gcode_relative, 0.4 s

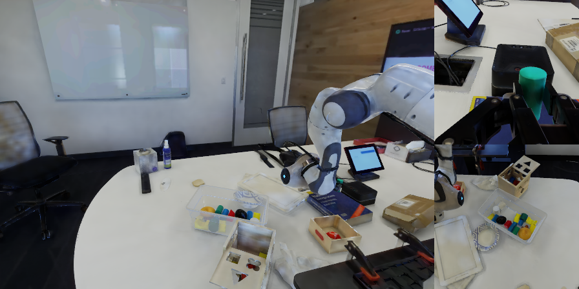R 594 -259 119, 6 -96 -28, -100 -7 1, 28. Camera -149 614 669, 89 -29 -34, -30 -95 2

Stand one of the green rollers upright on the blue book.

G91 G1 X-0.3 Y-0.1 Z0.0 A0.3 B0.2 C0.4 S0.6
